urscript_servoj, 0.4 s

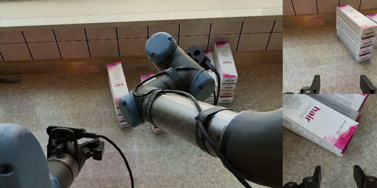R joints -57 -126 -88 -56 65 92, 700 -147 56, 23 -38 -90, -86 -51 0, 54. L joints -84 -113 -146 42 79 9, 526 173 104, 82 -13 -56, -16 -99 0, 65. Camera 5 -3 897, 65 2 -76, -2 -100 -4
servoj([-0.9954, -2.1979, -1.5325, -0.9844, 1.1390, 1.6006]) # right
rq_move(97) # right
servoj([-1.4668, -1.9648, -2.5553, 0.7410, 1.3714, 0.1542]) # left
rq_move(66) # left

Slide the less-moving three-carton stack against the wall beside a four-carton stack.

servoj([-1.0807, -2.4211, -1.1069, -1.3253, 1.2406, 2.0197]) # right
rq_move(0) # right
rq_move(64) # left
